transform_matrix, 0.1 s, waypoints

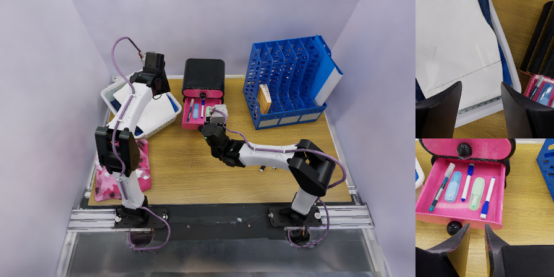R 346 16 171, 96 9 -27, 8 -100 -3, 19. L 488 251 216, 69 19 -70, 29 -96 2, 52. Camera -170 42 962, 49 0 -87, -1 -100 0
right matrix: 0.267 0.082 0.960 0.346 -0.003 -0.996 0.086 0.016 0.964 -0.026 -0.265 0.171; gripper: 0.019
left matrix: 0.663 0.288 0.691 0.488 0.216 -0.957 0.191 0.251 0.717 0.022 -0.697 0.216; gripper: 0.052

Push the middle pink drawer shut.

right matrix: 0.214 0.100 0.972 0.348 -0.016 -0.994 0.106 0.027 0.977 -0.038 -0.211 0.141; gripper: 0.015
left matrix: 0.665 0.280 0.693 0.488 0.212 -0.960 0.184 0.251 0.716 0.025 -0.698 0.216
